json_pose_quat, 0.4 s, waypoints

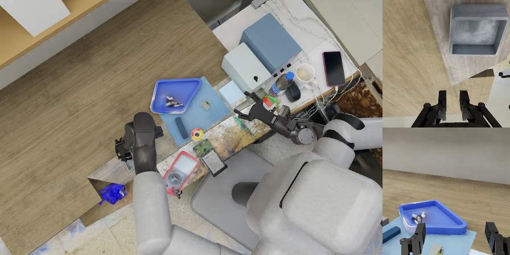R 278 -242 138, 100 4 6, 4 -100 3, 72. L 562 170 91, 26 43 -87, -86 51 0, 17. Camera 288 112 1173, 9 -16 -98, -84 -54 1
{"right": {"position": [0.278, -0.242, 0.138], "rotation": [0.004, -0.685, -0.026, -0.728], "gripper": 0.072}, "left": {"position": [0.562, 0.170, 0.091], "rotation": [0.225, -0.480, 0.839, 0.126], "gripper": 0.017}}

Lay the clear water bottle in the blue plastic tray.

{"right": {"position": [0.227, -0.257, 0.130], "rotation": [0.002, -0.687, -0.024, -0.726]}, "left": {"position": [0.570, 0.183, 0.096], "rotation": [0.226, -0.480, 0.838, 0.128]}}
